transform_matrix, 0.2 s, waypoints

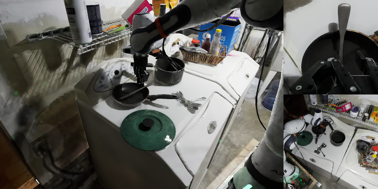R 622 74 77, 1 -1 -100, -99 13 -1, 36. Camera 13 533 548, 64 -50 -58, -60 -80 2
matrix: -0.135 -0.991 0.012 0.622 -0.991 0.134 -0.009 0.074 0.007 -0.013 -1.000 0.077; gripper: 0.036

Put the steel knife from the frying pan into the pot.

matrix: -0.118 -0.993 -0.005 0.625 -0.993 0.118 -0.002 0.077 0.003 0.005 -1.000 0.074
